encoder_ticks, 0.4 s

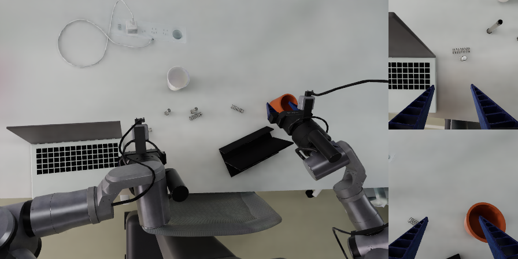R joints -11 -54 18 -109 -26 46 -55, 474 -322 124, 75 6 -65, 7 -100 -1, 89. L joints -46 58 -59 -133 38 91 4, 316 169 123, 37 3 -93, 9 -100 0, 64. Camera 292 202 912, 11 -25 -96, -3 -97 25
1922,1433,2258,810,1752,2575,1428,89,1528,2703,1377,534,2482,3078,2091,64

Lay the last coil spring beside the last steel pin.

1780,1564,2307,823,1806,2865,1548,74,1528,2703,1377,534,2482,3078,2091,65
